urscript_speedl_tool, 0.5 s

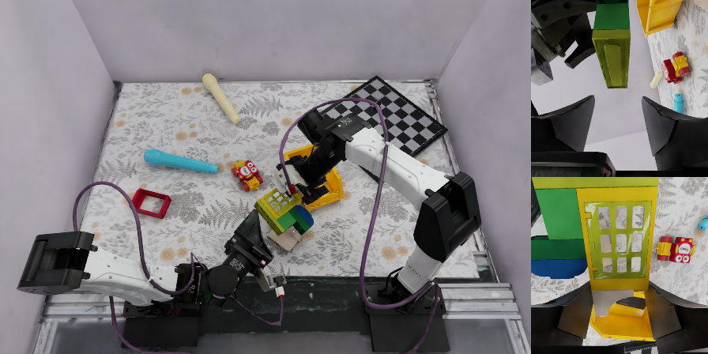R 65 793 416, -56 80 -24, -61 -20 77, 63. L -40 774 325, 56 12 82, -28 96 5, 65. Camera 950, -1 87 50, 100 1 0

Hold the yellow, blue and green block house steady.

speedl(in_tool([0.001, 0.001, 0.001, 0.00, 0.00, -0.01]), a=5) # right
rq_move(192) # right
speedl(in_tool([0.001, -0.001, 0.000, 0.00, 0.01, 0.00]), a=5) # left
rq_move(78) # left
